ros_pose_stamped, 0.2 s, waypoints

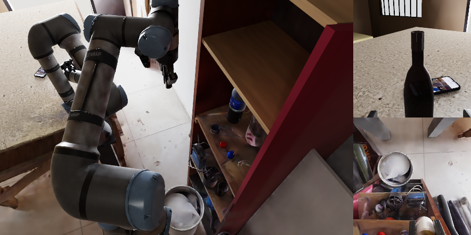R 329 28 559, 0 0 -100, 3 100 0, 22. L -122 759 162, -56 78 -26, 81 58 0, 88. Camera 113 -574 1194, 23 56 -80, 92 -39 0
right_pose: {position: {x: 0.3294, y: 0.0282, z: 0.5591}, orientation: {x: -0.017, y: -1.000, z: -0.002, w: 0.001}}
right_gripper: {position: 0.0224}
left_pose: {position: {x: -0.1217, y: 0.7592, z: 0.1617}, orientation: {x: -0.363, y: -0.705, z: -0.277, w: 0.542}}
left_gripper: {position: 0.0876}

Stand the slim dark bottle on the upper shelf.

right_pose: {position: {x: 0.3295, y: 0.0288, z: 0.5596}, orientation: {x: -0.016, y: -1.000, z: 0.001, w: 0.002}}
right_gripper: {position: 0.0001}
left_pose: {position: {x: -0.1273, y: 0.7691, z: 0.1608}, orientation: {x: -0.361, y: -0.706, z: -0.275, w: 0.543}}
left_gripper: {position: 0.0766}
